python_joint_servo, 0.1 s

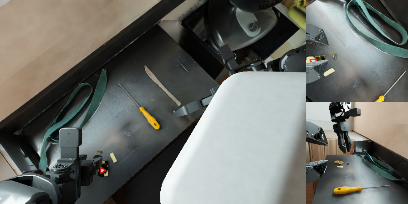R joints 6 -88 54 -134 -115 -1 21, 222 -91 174, 34 88 -32, 0 -34 -94, 33. L joints 68 121 33 -130 103 28 29, 311 198 81, 22 -21 -95, -68 -73 0, 30. Camera 166 58 877, 18 -16 -97, -66 -75 0
right.servo_j([0.097, -1.533, 0.948, -2.334, -2.008, -0.023, 0.374])
right.gripper.move(0.033)
left.servo_j([1.184, 2.113, 0.580, -2.263, 1.792, 0.485, 0.498])
left.gripper.move(0.030)

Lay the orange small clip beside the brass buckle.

left.servo_j([1.156, 2.096, 0.578, -2.275, 1.803, 0.504, 0.495])
left.gripper.move(0.032)
